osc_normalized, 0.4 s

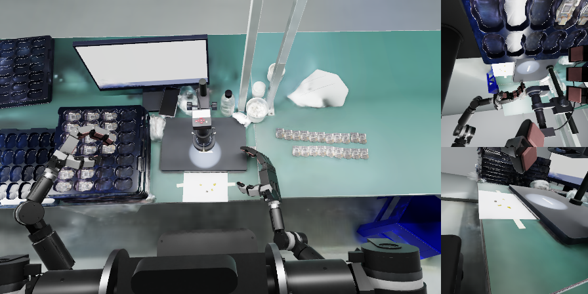R 412 -166 86, 53 75 40, 62 -2 -78, 117, tips -37 85 167, 68 209 226, 67 236 200, 66 255 168. L 459 359 331, 25 -88 40, -61 18 77, 86, tips -26 -96 161, 0 -184 190, -5 -210 167, -5 -228 136. Camera 60 -48 1466, 34 -2 -94, -4 -100 1

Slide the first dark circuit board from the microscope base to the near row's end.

[0.002, -0.008, 0.008, 0.006, -0.007, 0.000, -1.00, 0.000, 0.000, 0.000, 0.000, 0.000, 0.000, 0.000, 0.000, 0.000, -0.007, -0.001, 0.000, 0.000, 0.000, 0.000, 0.000, 0.000, 0.000, -0.41, 0.000, 0.000, 0.000, 0.000, 0.000, 0.000, 0.000, 0.000, 0.000, 0.000, 0.000, 0.000]
